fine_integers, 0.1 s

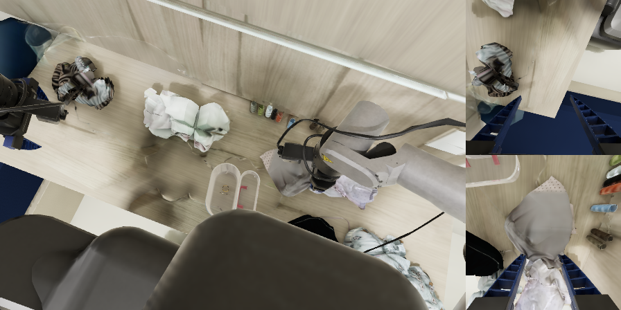R 357 -122 90, 0 0 -100, 99 11 0, 62. L 203 561 168, 0 0 -100, -96 -28 1, 101. Camera 120 20 906, 24 9 -97, 36 -93 0
35741,-12172,9006,20997,23343,49,6156,20263,56063,16768,25066,-18865,-43,10118

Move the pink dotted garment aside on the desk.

35470,-10966,7409,21021,23330,-19,2247,20256,56063,16765,25072,-18868,-60,10177
